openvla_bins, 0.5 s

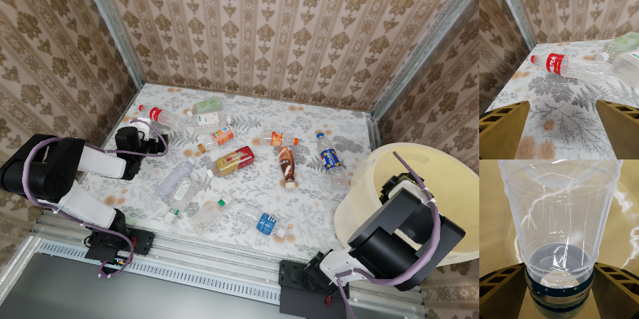R 408 204 723, 5 52 85, 57 68 -46, 76. L -351 -96 864, -2 -53 85, 99 7 7, 94. Camera 751, 0 -54 -84

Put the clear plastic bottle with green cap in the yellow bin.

129 86 55 142 139 116 208 128 128 128 128 128 128 255
